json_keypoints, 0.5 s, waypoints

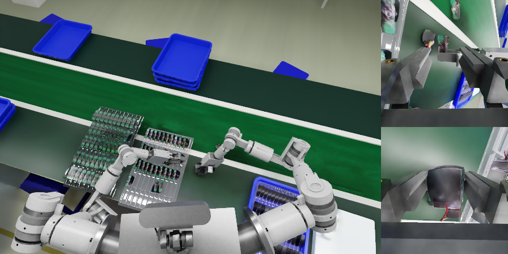R 349 -115 70, -7 36 -93, 3 93 36, 46. L 384 5 168, 5 -76 -65, 5 -64 76, 38. Camera -84 -30 1399, 49 -2 -87, -5 -100 0
{"right": {"points": [357.5, -158.3, 181.1, 348.4, -145.4, 57.6, 350.2, -83.8, 81.6]}, "left": {"points": [377.6, 95.9, 245.5, 385.4, -14.0, 189.9, 382.7, 23.2, 145.8]}}

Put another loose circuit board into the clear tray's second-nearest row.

{"right": {"points": [359.8, -136.2, 219.5, 356.2, -82.1, 108.4, 353.0, -36.3, 147.0]}, "left": {"points": [377.3, 95.3, 245.4, 385.1, -15.0, 190.1, 382.5, 23.2, 145.1]}}
